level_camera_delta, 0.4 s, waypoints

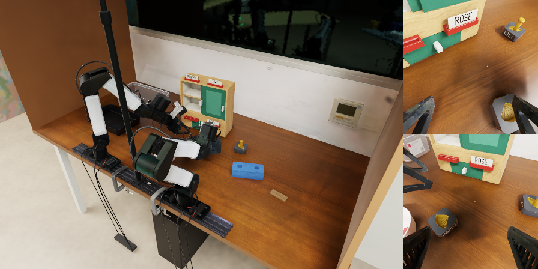R 11 772 1041, 3 47 88, 100 3 -5, 92. L -94 796 1195, 75 61 24, 41 -15 -90, 90. Camera 901, 0 57 82, 100 1 0

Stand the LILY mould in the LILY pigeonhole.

R515470504497527497501 L564516476505523489503
